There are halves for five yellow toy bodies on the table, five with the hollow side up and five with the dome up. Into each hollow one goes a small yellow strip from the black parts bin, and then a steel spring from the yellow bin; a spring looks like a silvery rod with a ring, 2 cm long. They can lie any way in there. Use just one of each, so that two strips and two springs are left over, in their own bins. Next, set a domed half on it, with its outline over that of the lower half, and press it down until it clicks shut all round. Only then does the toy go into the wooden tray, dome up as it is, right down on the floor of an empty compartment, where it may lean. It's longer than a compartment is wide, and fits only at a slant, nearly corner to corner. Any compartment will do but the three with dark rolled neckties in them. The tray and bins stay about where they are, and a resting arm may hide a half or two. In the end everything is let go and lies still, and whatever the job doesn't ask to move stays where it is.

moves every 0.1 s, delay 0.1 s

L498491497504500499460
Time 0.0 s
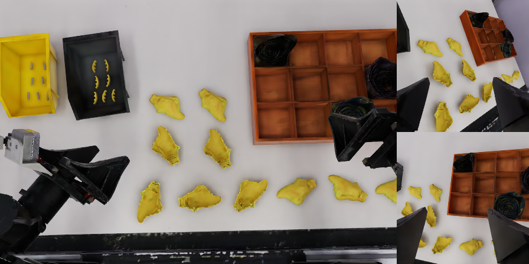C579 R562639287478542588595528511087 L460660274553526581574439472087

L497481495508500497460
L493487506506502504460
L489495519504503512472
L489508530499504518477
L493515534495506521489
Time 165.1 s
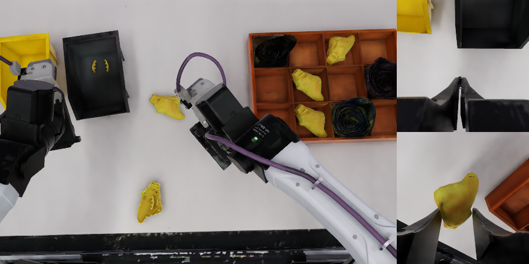C579 R515690283477594527575499567043 L435686290495586552598496518004

R521475517512489503490 L538487472503502490497
R520477517512488503490 L537488470501501491497
R521480517511488502490 L536489469499501492497
R522482516511487502490 L534491466498501493497
R522482517510487502490 L532493465497500494497
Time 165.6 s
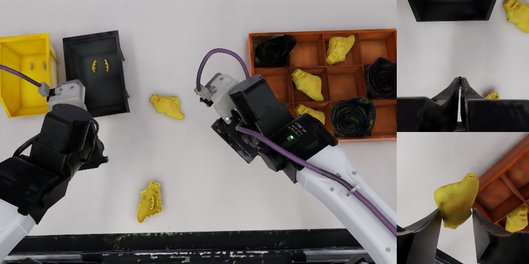C579 R524686287474591531567494574043 L450686281506586551598486514004

R521483517510486502490 L529493464497499494497
R521484517509486502490 L529492465497499494497
R521487516508485502490 L528494465497499495497
R521489516507485502490 L527495465497499496497
R520493515505485502490 L525500466497498498497
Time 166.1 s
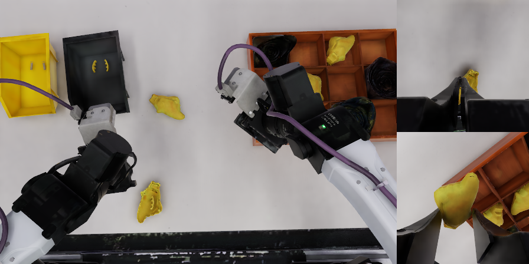C579 R534685293470590532557490581043 L465688269513589545597479512004

R519497513503485502490 L523505468496498500497
R511497509502488502490 L513504478497497501497
R506504506499490501490 L507510483496497504497
R502507505498492501490 L503511486497497505497
R502508505497493501490 L503513486497499506497
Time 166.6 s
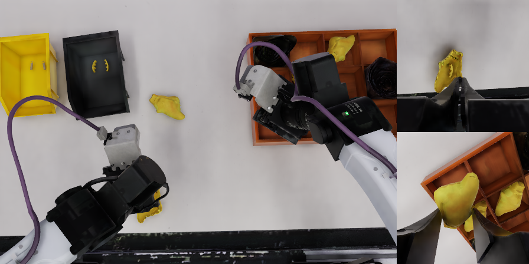C579 R541686296467590529547489588043 L474693260514591538597479515004

R503503506498495502490 L502507488498500505497
R501501505499497502490 L499504493499500505497
R498498505499498502490 L497502497500500505497
R497498505 L496503497500501505497
R497499505 L496501497500502505497
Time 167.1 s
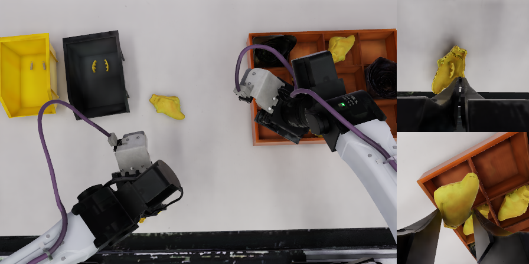C579 R543691296467592524543492590043 L475699256508594533597486518004

R497498505500499503490 L497499497501502504497
R497498506500499503490 L497499497501502504497
R497499506499499502490 L497500497501502504497
R498499506 L497500498501502504497
R498496506 L497497499501502503497
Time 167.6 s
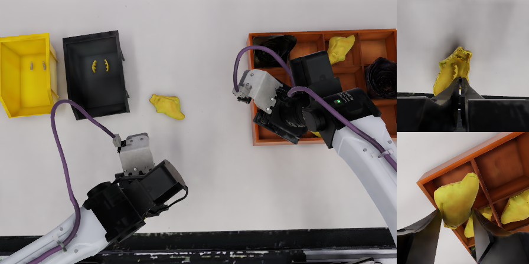C579 R543694296468593520543495590043 L475703255503596529598492518004

R498492507501499503490 L498494499502502502497
R498491507502500503490 L499491500503502501497
R498491507502500503490 L499491500503502501497
R497491507502500503490 L499491500503502501497
R498491506502500502490 L499491500503502501497
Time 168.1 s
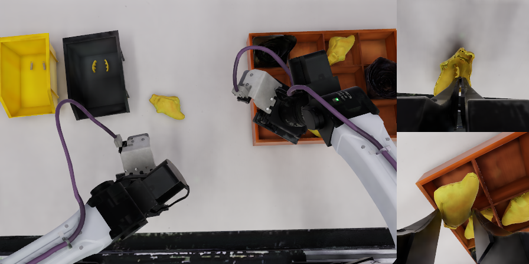C579 R543694296468593520543496590043 L474705255501596528598493518004

R498494504 L499491500503502500497
R499498501 L499491500
L499491501
L500493501
L500496500
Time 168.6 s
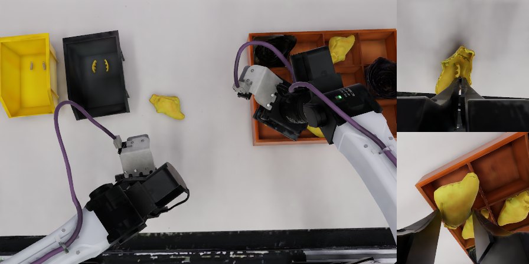C579 R542692297466592521543495590043 L474703255501595530598493517004

L501498501
L502499501
L503499501
L503498501
L503499501
L502499501
L502499501
L502499501
L502499501
L502499501
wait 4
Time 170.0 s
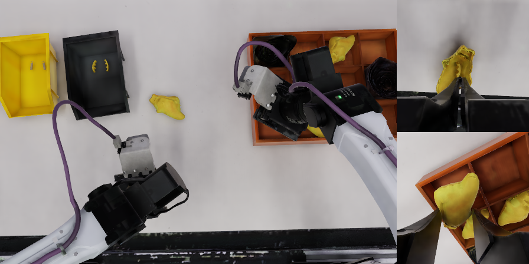C579 R542693297466592521543495590043 L474703255501595531598494517004

R500508498497499499490
R500517497494498499490
R500521497493498498490
R500520497494499498490
R502512496495499498490
R504507494496500497490
R505507493496500497490
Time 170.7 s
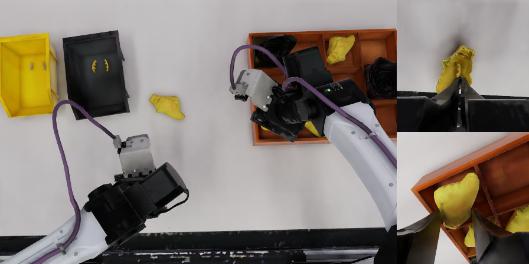C579 R542700296468594513541501591043 L474703255501595531598494516004

R506509493495500496490
R505511495494500494490
R504512496493500493490
R503511497493500492490
R502509497494500493490
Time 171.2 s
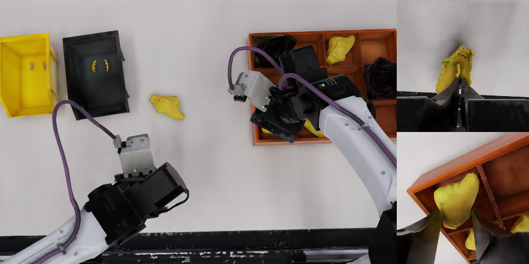C579 R543704296472596507542505591043 L474703255501595531598493516004

R500502499496500492490
R498499500497500491490
R498499500498500492490
R499499499499501494490
R500499498499501496490
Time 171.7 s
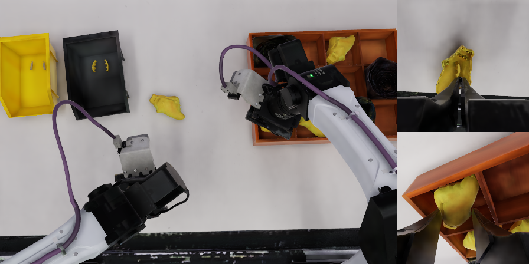C579 R543704297478598504540506591043 L474703255501595531598493516004

R501499498499502497490
R501499498
R500499498
R500499498
R500499498
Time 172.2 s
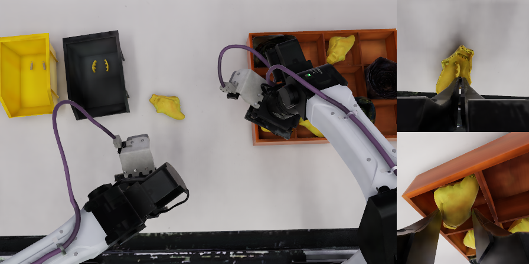C579 R543704297480598504542505591043 L474703255501595531598493516004

hold
hold
hold
hold
hold
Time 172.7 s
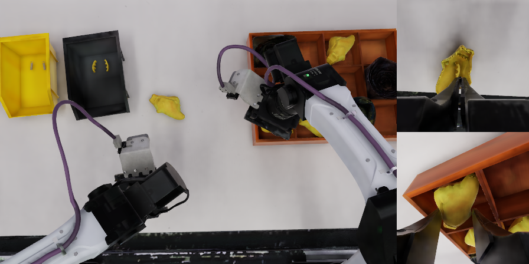C579 R543704296482598503542505590043 L474703255501595531598493516004

hold
R500501501500500500514 L499506499498500503497
R501502502500500500508 L497512497497501505497
R501502501500500500508 L496515497496501506497
R501502501 L494517496495501507497
R501492503503500501500 L495513496497501505514
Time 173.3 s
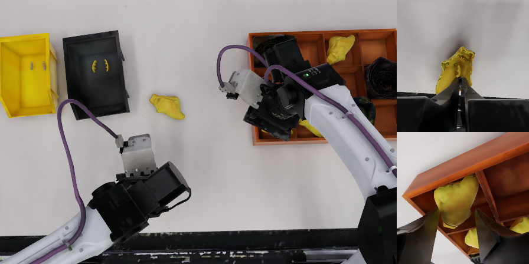C579 R543704296482598503542505590051 L474704255499596529599496517004

R500482505506500502500 L496508497498501504508
R499468507511500503500 L497505498499500502506
R498454509515500505500 L497505498
R491444511519500507509 L499497499500500500500
R485443511519499508509 L501489501502500497500
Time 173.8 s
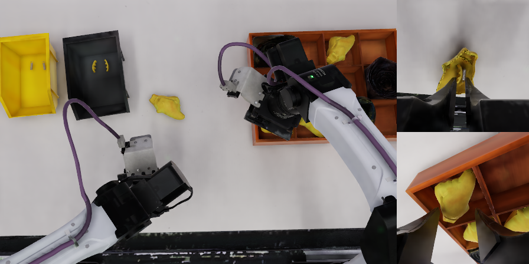C579 R543699297480598509542500591052 L474706255498596528599498516012

R472456511515498508507 L497480504504500495500
R462468513512497508500 L492471507505500494500
R455481513509496508500 L481470509504500495500
R453488514507497508500 L470475509502500499500
R452495517505497509500 L462484508500501503500
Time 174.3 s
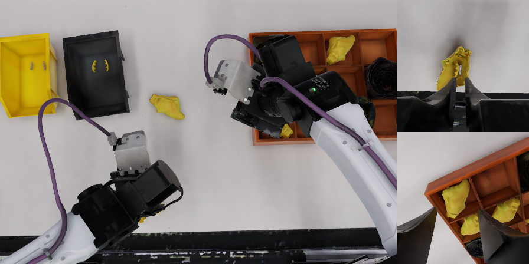C579 R534686299473594521539490592059 L474699257505594533598489516012

R452501519503498508500 L458490505498502506500
R451503519503497508500 L456494503496503507500
R450502518503497509500 L455497502495503508500
R449500518503497509500 L455499501494503508500
R449499518503497509500 L456500501494504508500
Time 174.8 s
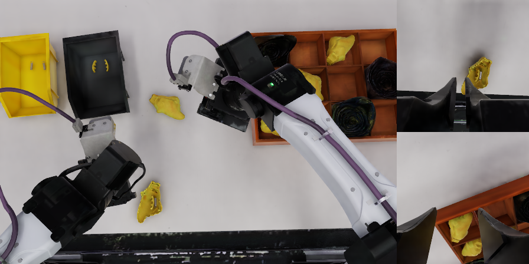C579 R515687303467592521534491593059 L460691263503593536598490519012

R448499518504497509500 L457500501494504507500
R449500516503497509500 L457499501494504506500
R449501516503497509500 L459497501494504505500
R449501517503497509500 L460497502494505505500
R450504516502497508500 L462497503494505504500
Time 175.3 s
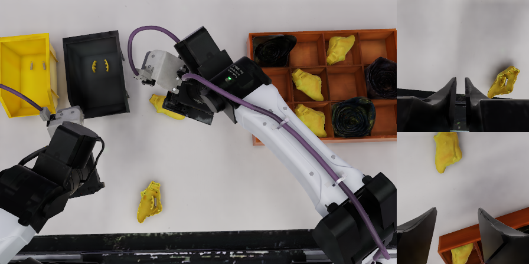C579 R497689307461590521530492595059 L444690266497595531598496520012

R451507515501496507500 L463496505494505503500
R455515513500496506500 L463498506494505502500
R460523509498497504500 L464502506492505502500
R473530504495498501500 L472507503491506502500
R482530502494499500500 L482509500491506501500
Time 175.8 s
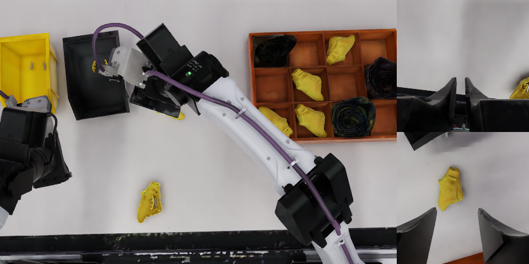C579 R480695312456588519527492596059 L429689270494596527598500521012

R489527500495499500500 L490509498493505500500
R494515499496499501500 L495505497495504500500
R495510499497499501500 L497498497498502499500
R495507499 L498493498
R495508499498499502500 L499490498500501499500
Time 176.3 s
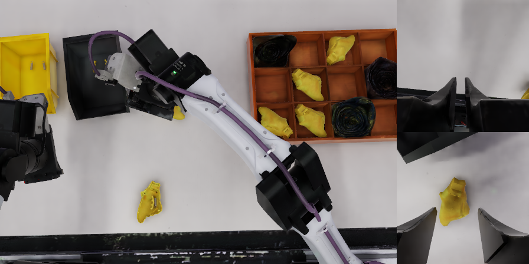C579 R478705311460591514526497597059 L425691270495597523599502517012

R496511498 L499489497501501499500
R496513498497499501500 L499490495
R497515498 L499490494501500499500
R497514498 L499490495
R496511498498499501500 L499490496501500499500
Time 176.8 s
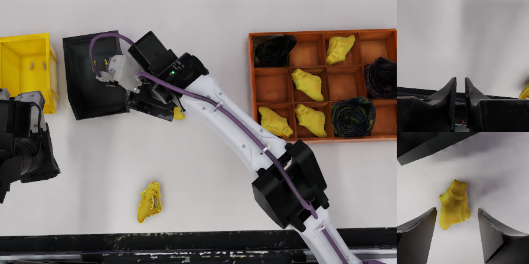C579 R478708311461591512526498597059 L425688271495597525599501516012

R496508499 L499492496
R496507499 L499495496
R496505499 L499497495
R495502500 L499498495
R495501500 L499498496
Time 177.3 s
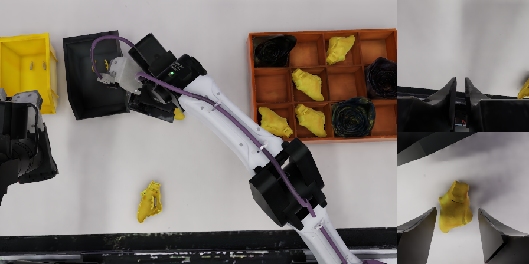C579 R479710311462592511526499597059 L425686271495596527599500516012

R495501500 L499498496
R495501500 L499498497
R496501501 L500499498
R497501501 L500499499
R498501502
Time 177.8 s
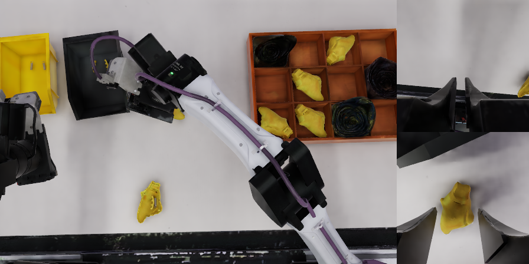C579 R478710310461592510525500597059 L425685270496596526599500516012

hold
hold
hold
hold
hold
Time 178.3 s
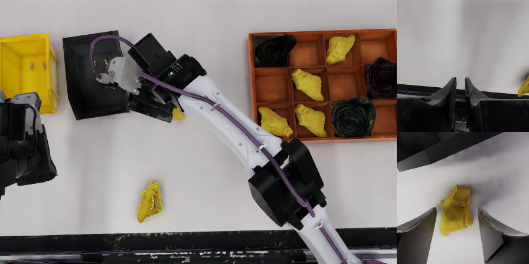C579 R477711311460591510525500597059 L425685270496597526599500516012

hold
R501500500500501500460
R501500500500501500460
R501500500500500500460
R501500499500500500461
R501500499500500500461
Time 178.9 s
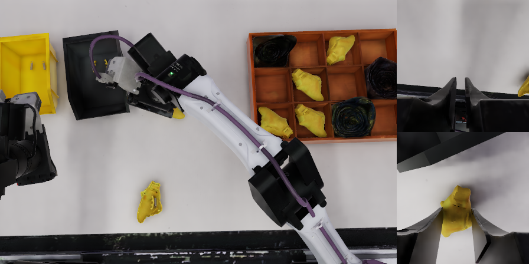C579 R477711311460591510525500597039 L425685270496597526599500516012

R501500499500500500461
R500490500501500501490
R498481501503501502490
R497470494504506504490
R495460488504512506490
R493455478504519506490
